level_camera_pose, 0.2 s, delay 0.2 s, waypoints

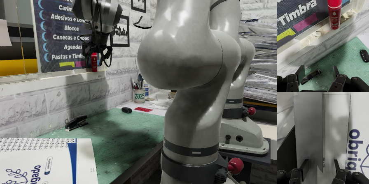R 326 182 1363, 29 96 1, 95 -29 6, 52. L -215 69 1043, -30 87 38, 90 13 42, 61. Camera 372, 0 20 98, 100 0 0
R581545591529596501595471506052 L446517511470587538590513542061

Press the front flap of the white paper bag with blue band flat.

R582546591530595501595470506052 L450511521466584542583506556062
